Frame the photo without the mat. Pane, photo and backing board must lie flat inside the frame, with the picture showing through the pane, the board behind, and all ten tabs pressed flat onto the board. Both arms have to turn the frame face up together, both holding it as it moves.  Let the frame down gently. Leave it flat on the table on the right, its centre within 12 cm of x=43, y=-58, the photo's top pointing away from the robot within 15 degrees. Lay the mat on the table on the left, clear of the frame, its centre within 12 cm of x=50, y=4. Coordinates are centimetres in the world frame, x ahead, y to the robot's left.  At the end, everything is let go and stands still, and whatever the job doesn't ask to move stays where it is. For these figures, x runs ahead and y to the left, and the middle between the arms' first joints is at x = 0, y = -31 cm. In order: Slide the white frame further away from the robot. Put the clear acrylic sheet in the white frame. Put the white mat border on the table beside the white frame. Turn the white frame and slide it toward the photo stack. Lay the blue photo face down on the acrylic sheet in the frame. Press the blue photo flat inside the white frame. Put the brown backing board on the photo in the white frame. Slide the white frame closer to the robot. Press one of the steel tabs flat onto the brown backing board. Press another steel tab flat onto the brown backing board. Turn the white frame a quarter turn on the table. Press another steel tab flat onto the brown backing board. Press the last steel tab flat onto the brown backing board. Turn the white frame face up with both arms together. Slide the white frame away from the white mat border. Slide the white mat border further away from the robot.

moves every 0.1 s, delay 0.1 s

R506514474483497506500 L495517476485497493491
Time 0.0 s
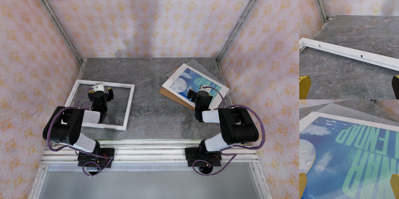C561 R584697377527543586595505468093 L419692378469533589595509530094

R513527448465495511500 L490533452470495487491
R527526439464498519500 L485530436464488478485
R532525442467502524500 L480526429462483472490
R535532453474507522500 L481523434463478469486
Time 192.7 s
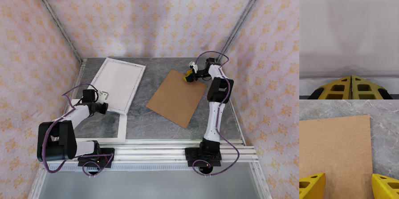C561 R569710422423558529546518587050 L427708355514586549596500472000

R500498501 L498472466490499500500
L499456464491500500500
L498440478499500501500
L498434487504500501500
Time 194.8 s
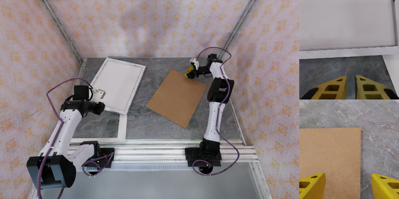C561 R571701427425556534547509588050 L431685343515588546594503465008

R501556490489501502500 L549521462498535521508
R498561489489501502500 L547524462500537522506
R498550494493501501500 L545523465504537523509
R498543495494501501500 L544521469507537522506
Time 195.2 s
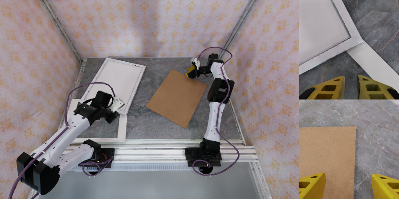C561 R572705427425557534548511587050 L452688333519590539568516429016

R496535493496501501500 L546521471510536522509
R493530490497501501500 L549521474513535520507
R488526485496500501500 L555519475518534517510
R486509487 L560515476521533514507
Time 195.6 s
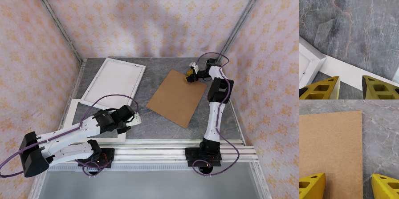C561 R572713424424557532547514587050 L470693320517592535524530408027

R484509484498500499500 L565512477524530511500
R479509481499499499500 L570507478525527508500
R474509477498498500500 L572506478524523504500
R471509475498497500500 L570509476523520502500
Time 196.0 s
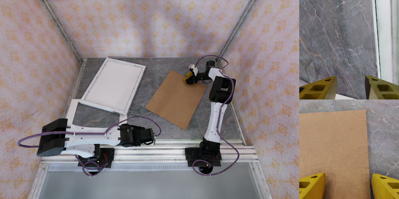C561 R569713418425557533547512587050 L490700308517589543482545413032

R471509473498497500500 L553517481516514501500
R471509472498498500500 L539523485510509500500
R473509472497498500500 L521515495506504499500
R474508473497498501500 L512506501505501498500
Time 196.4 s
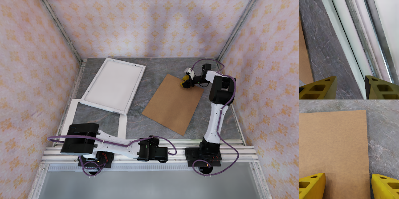C561 R561713410424557530544512589050 L506707299522585548464553423032

R477509475496498501500 L507498505505500497500
R480510475495499501500 L506496505505500497500
R486510482495499501500 L503498505505500498500
R490510488496500501500 L503498504505500498500
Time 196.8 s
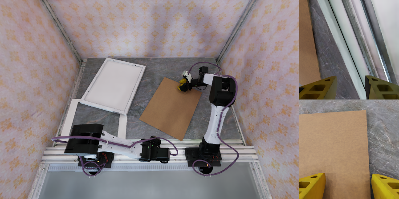C561 R556713403423557527542514590050 L508708299523584549465554424032

R493510493496500500500 L502499503504500499500
R494510493496500500500 L500500502
R494509493496500500500 L498502502
R494509493496500500500 L498502501
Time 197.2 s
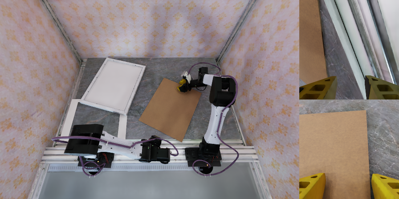C561 R555713402423557527541514590050 L509707300524582552466557426032

R494509493496500500500 L498502500
R495509494496500500500 L497503500
R496508495496500500500 L497502500
R498508495496501500500 L498502500
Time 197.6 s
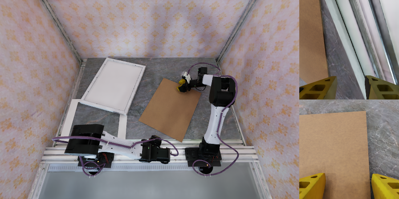C561 R554713402423557527541513590050 L509707300524582553466558426032

R499508495496501500500 L497502500
R499508495496500500500 L498502500
R499508495496500500500 L498502500
R499508495496500500500 L498502500
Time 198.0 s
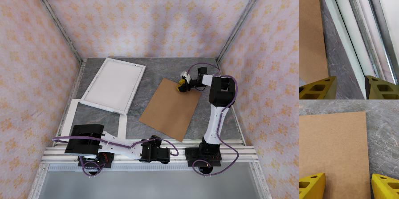C561 R554713402423557528542513590050 L509707300524582553466558426032

R499507495497500500500 L498502500
R499507495497500500500 L498502500
R499507495497500500500 L498502500
R499507496497500500500 L498502500
R500507496497500500500
R500507496497500500500
R500507496497500500500
R500506496497500500500
R500506496497500500500
R500506496
R500506496497500500500
R500506496497500500500
R499506496
R497506493
R494506490498499500500
R490506484
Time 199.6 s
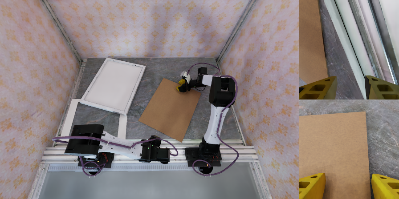C561 R553713402422556528541513590050 L509708300524582553465558426032

R488505481498498499500
R486505477498498498500
R487505476498499497500
R489505476498499496500
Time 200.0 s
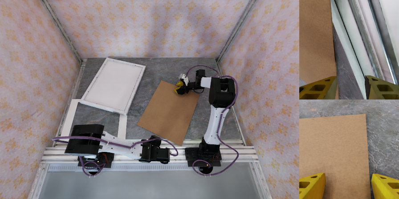C561 R549713396419554525538514591050 L509708300524582553465558426032

R490505478498500496500
R493506482498500496500
R495506483498500496500
R499505489497501496500
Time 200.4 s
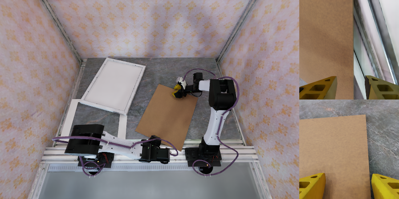C561 R544713389419554523535515592050 L509708300524582553465558426032

R502505493497501496500
R503505495497502496500
R504505496497502497500
R504505496497502497500
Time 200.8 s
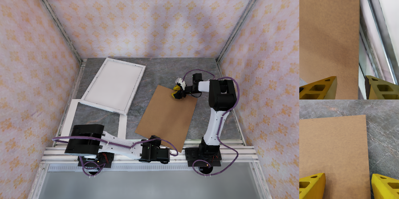C561 R543713388419554522535514593050 L509708300524582553465558426032

R504505496497502497500
R504505496497502497500
R504505496497502497500
R504505496496502497500
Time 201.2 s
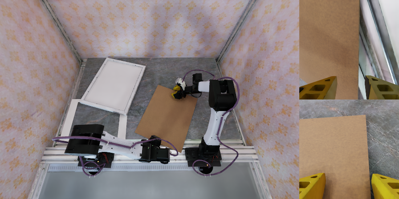C561 R543713387419554522535514593050 L509708300524582552465557426032

R504505496496502497500
R504505496496502497500
R504505496496502497500
R504505496496502497500
R504505496496502497500 L507505501500498499500
R504505496496502497500 L514511502500497498500
R504505496496502497500 L514516502500497498500
R504505496496502497500 L514513502500498496500
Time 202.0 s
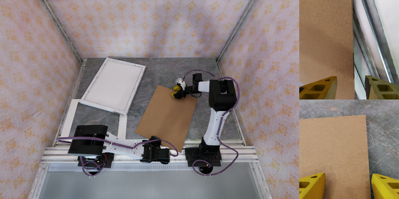C561 R543713387419554522535514593050 L508711300521582553463557426032

R504505496496502497500 L513506501499498494500
R504505496496502497500 L509508500498499496500
R504505496496502497500 L505509500
R504505496496502497500 L502509500
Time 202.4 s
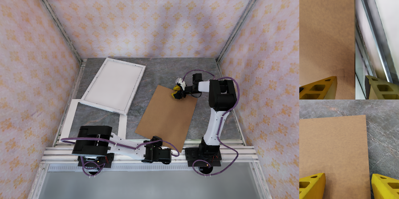C561 R543713387419554522535514593050 L511712301524581554466559427032

R504505496496502497500 L500510500
R504505496496502497500 L499511500
R504505496496502497500 L499510502
R504505496496502497500 L499510505498500503500
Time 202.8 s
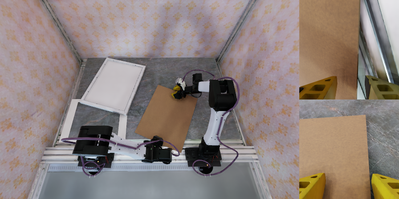C561 R543713387419554522535514593050 L512713301525580554467560427032

R504505496496502497500 L500510506498500503500
R504505496496502497500 L500510507498500503500
R504505496496502497500 L500509507498500504500
R504505496496502497500 L500509507498500504500
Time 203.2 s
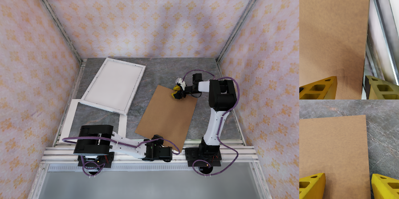C561 R543713387419554522535514593050 L513713303526580554468560426032

R504505496496502497500 L500507507499500504500
R504505496496502497500 L500505509500499503500
R504505496496502497500 L500501509503498501500
R504505496496502497500 L501496511507498499500
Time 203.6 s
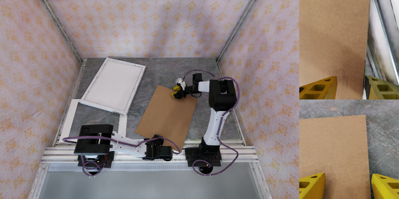C561 R543713388419554523535514593050 L513713303526581553467559426032

R504505496496502497500 L502490513510497497500
R504505496496502497500 L504485515514496495500
R504505496496502497500 L505479515521496491500
R504505496496502497500 L505473515528495487500
R504505496496502497500 L505473515528495486500
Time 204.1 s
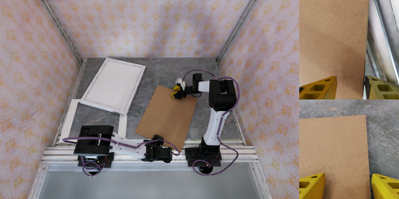C561 R543713388419554523535514593050 L513712303528577558467564431032

R504505496496502497500 L505473515526495486500
R504505496496502497500 L507472515524494485500
R504505496496501497500 L508471515525494484500
R504505496496502497500 L510469516526494483500
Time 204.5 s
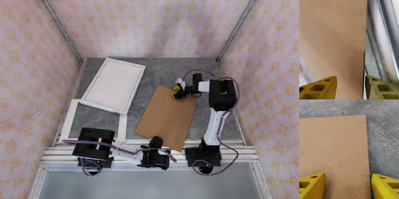C561 R543713388419554523535514593050 L513710302534564569472577443032

R504505496496502497500 L510467518528493482500
R504505496496502497500 L510465518528493481500
R504505496496501497500 L509464516527493481500
R504505496496501497500 L508462512526493480500
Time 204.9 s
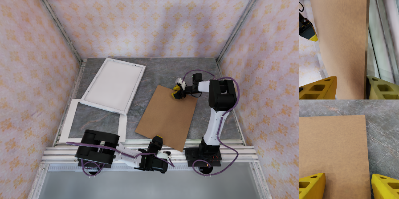C561 R543713388419554523535514593050 L514708305540543581480590462033

R504505496496502497500 L507460508525492478500
R504505496496501497500 L501472506522493483500
R504505496496501497500 L495484504519494488500
R504505496496501497500 L495486504514494491500
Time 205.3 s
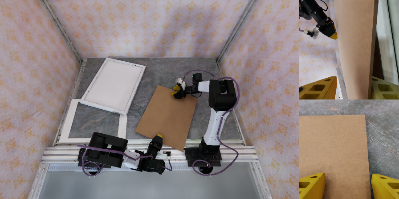C561 R543713388419554523535514593050 L515705306543525587487597479033

R504505496496501497500 L497482503509494491500
R504505496496501497500 L499482503505495492500
R504505496496501497500 L499484502503495492500
R504505496496501497500 L498486502503495493500
